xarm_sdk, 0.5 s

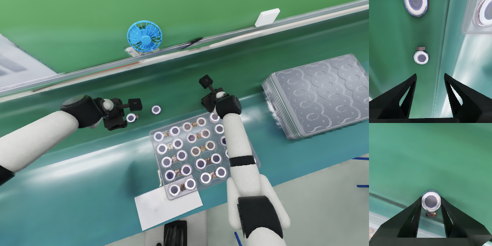R 625 -163 -15, 37 30 -88, 61 -80 -1, 41. L 509 203 47, 0 1 -100, -94 -33 0, 61. Camera 348 -59 589, 26 0 -97, 0 -100 0
right.set_servo_cartesian([624.6, -163.3, -14.7, -179.1, -28.1, 36.9])
right.set_gripper_position(389)
left.set_servo_cartesian([509.3, 202.7, 46.6, 179.8, 0.4, -70.7])
left.set_gripper_position(575)

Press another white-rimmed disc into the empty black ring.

right.set_servo_cartesian([624.2, -162.9, -13.3, -179.1, -28.1, 36.9])
right.set_gripper_position(509)
left.set_servo_cartesian([509.3, 202.5, 46.6, 179.8, 0.4, -70.7])
left.set_gripper_position(586)
